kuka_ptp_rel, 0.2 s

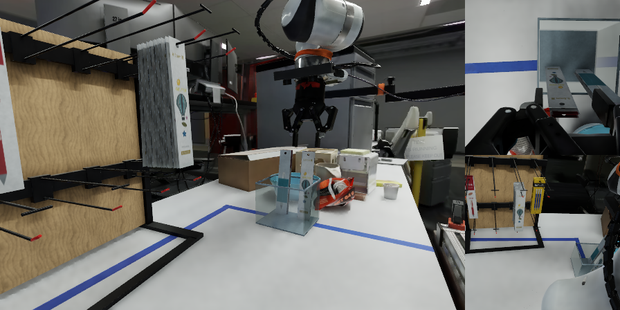R joints -17 -8 -18 -143 8 129 53, 365 -224 208, 0 18 -98, 100 -6 -1, 53. Camera 191 398 267, 54 -83 -13, -84 -54 -2

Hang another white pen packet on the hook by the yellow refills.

PTP_REL {A1 -0.03, A2 -0.02, A3 -0.03, A4 0.04, A5 -0.07, A6 -0.10, A7 -0.02}
GRIP(52.7)
